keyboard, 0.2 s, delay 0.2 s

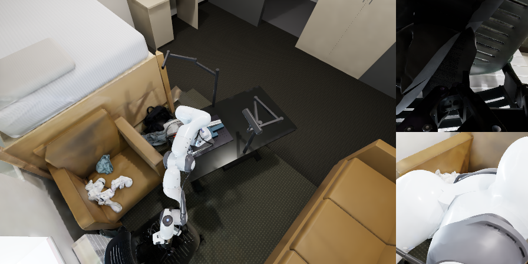R -231 1562 -84, -12 83 -54, 87 -17 -46, 49. Camera 1691, 0 86 50, 100 0 0

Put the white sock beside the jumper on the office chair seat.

> d2 r23 w10 x1
